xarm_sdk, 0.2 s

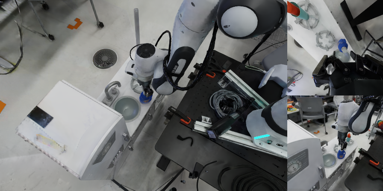R 539 72 141, 2 0 -100, -86 51 -2, 63. Camera 296 435 1062, 22 -33 -92, -83 -56 0
arm.set_servo_cartesian([539.4, 72.1, 141.4, -179.1, 0.7, -120.9])
arm.set_gripper_position(613)

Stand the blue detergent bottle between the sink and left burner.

arm.set_servo_cartesian([537.4, 70.8, 199.3, -180.0, -0.2, -120.6])
arm.set_gripper_position(611)
